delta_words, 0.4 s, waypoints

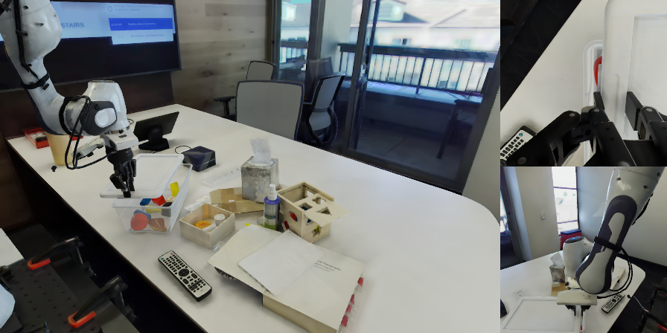R -391 492 848, 2 100 0, 5 0 100, 27. Camera 649, 0 43 90, 100 1 0

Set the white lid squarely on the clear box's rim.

R right 27 up 6 near 24 ccw 1 tipright 1 close 27
